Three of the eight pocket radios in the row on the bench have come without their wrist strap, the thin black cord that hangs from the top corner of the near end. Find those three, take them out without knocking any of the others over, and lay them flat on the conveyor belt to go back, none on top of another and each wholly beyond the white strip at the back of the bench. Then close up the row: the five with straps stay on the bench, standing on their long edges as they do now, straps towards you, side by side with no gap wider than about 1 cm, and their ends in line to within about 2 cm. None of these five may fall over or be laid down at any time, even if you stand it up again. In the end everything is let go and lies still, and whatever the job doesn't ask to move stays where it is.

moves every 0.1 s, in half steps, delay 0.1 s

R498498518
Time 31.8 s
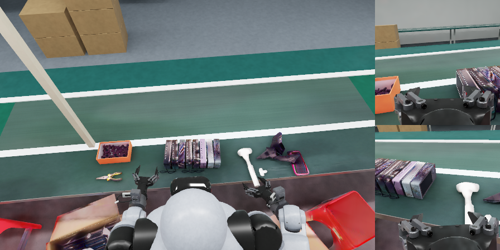C555 R569784361469558575593505535090e581739217 L438783382508528596600500492090e428757219

R496494538498502500500
R474488578494508497494e566548575
R451482605492510497494e674486623
R408476609490510497481
R391496599481514494483e701458747
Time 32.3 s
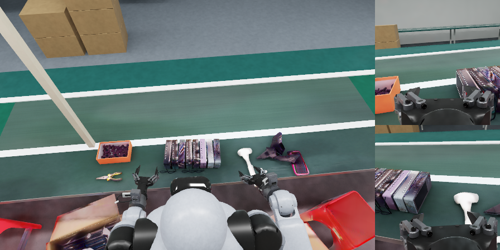C555 R564781377474560576596505528085e597744233 L438783382508528596600500492090e428757219

R362502590477518493474e633510800
R346506584471522489482e554556838
R333510575467524484475e469592851
R322512569466524480482e383614843
R304510564468520478485e376542873
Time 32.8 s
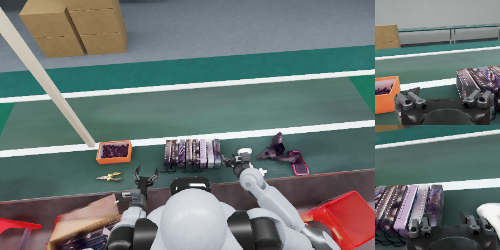C555 R538781396486570570599511508048e612747287 L438783382508528596600500492090e428757219

R284502559470516477492e402388932
R289504552476512475495e394282923
R316518547479518470500e356252871
R342534545485518468500e329294785
R366538552495516469500e316354696
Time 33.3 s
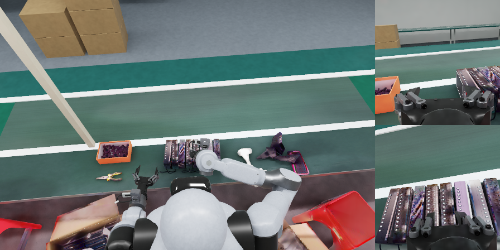C555 R493784403492582556599510499042e592740342 L438783382508528596600500492090e428757219

R417532545504508478500e369422597
R460534520503502492500
R491522507
R496508502e491492505
Re495488506
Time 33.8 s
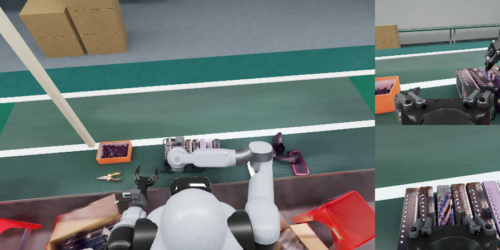C555 R480790408501582558600501496042e571725363 L438783382508528596600500492090e428757219

hold
hold
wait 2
R501508506
R501516512500498500500
R503520508e499474510
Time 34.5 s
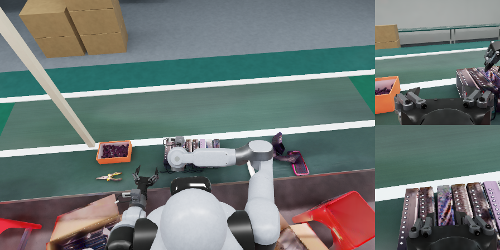C555 R480791409501582558600502496042e571723363 L438783382508528596600500492090e428757219

R504520502e497466514
R504510504
R500510502
R498506500
R498506500e493468511
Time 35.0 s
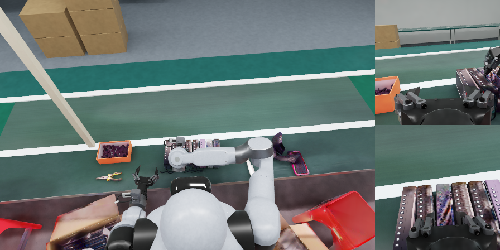C555 R481794410501582558600501497042e570719365 L438783382508528596600500492090e428757219

R498508500e491462513
R500504504
R500510500
R498514498
R500512498500498498460e493484505
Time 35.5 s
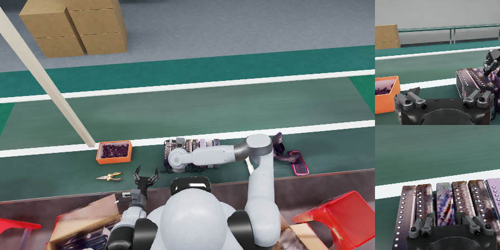C555 R481796411501581558600501497042e569715366 L438783382508528596600500492090e428757219

R500508496498498498460e493482505
R500500500500500500468
R500500500500500500468
R500500500500500500468
hold
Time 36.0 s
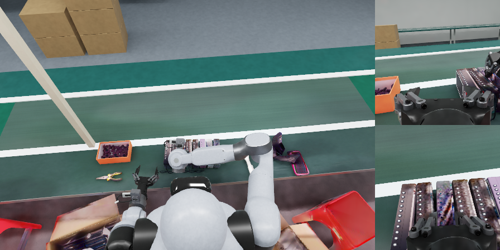C555 R481797410501582558600501497034e569712367 L438783382508528596600500492090e428757219

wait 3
R500484500500496500490
R500466500500492500490
R498434502502494500490
R494410503e507440509
R491396513e505428509
R495388524
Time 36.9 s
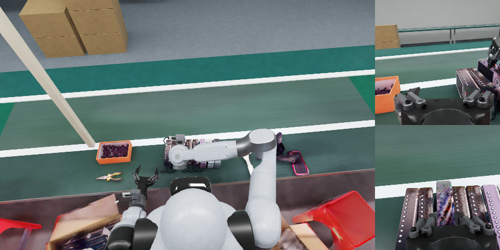C555 R481783410500582557600500501034e571705368 L438783382508528596600500492090e428757219

R494408576504500504490
R489428622503502508490
R496462654505514525490
R493482660508520539490
R500512653507524549490
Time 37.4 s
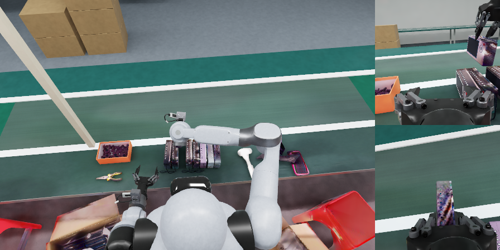C555 R478769437489580560599516496034e572701367 L438783382508528596600500492090e428757219

R498522649508526555490
R501544641510526555490e504600480
R500558635508526555490e484612478
R499596604505524551490
R501612587505522545490
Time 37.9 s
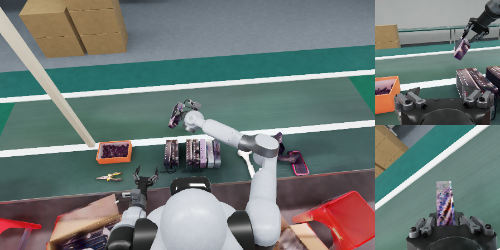C555 R475779468468565568580557483034e573719364 L438783382508528596600500492090e428757219

R505606547503514528490
R510586521501510514490e470562479
R505546513501506506514e481538486
R500528504502502504505
R506510503502500502526
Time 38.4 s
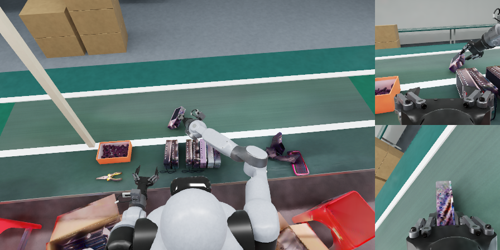C555 R475800476463557573567571478039e566735359 L438783382508528596600500492090e428757219

R514514499500500500522
R514520498500500500519
R517528496500502500507
R525530493
R529522491
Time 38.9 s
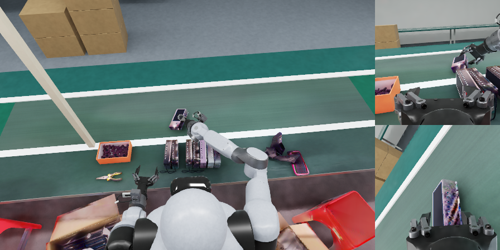C555 R479806475463558573567571477060e568736358 L438783382508528596600500492090e428757219

R529500493
R521484492
R511486495
R502490500
R498494502
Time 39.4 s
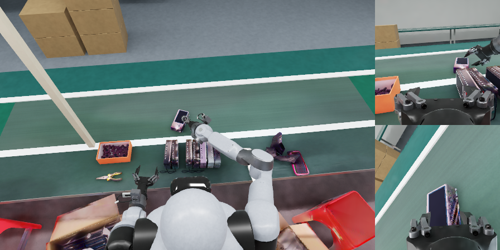C555 R484805474463558573567571478060e572737356 L438783382508528596600500492090e428757219

R500496502
hold
hold
hold
R502484496
R503468494
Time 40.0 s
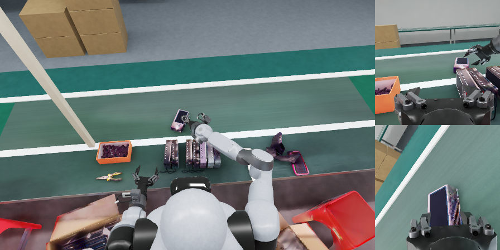C555 R484804473463558573567571477060e575735356 L438783382508528596600500492090e428757219

R515436475501496494500
R525416454499492486500
R538414426499486474494
R541426402496480465494e579458480
R548448386495476457486e571464475
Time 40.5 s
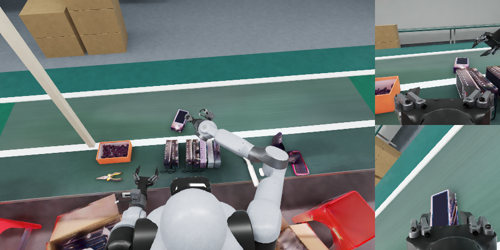C555 R494788460470566569580557481058e588726354 L438783382508528596600500492090e428757219

R551456385495476455488
R553472381495476453486
R555484381495476451491
R559502380495478455494e539486474
R559508382494478459500e537498470
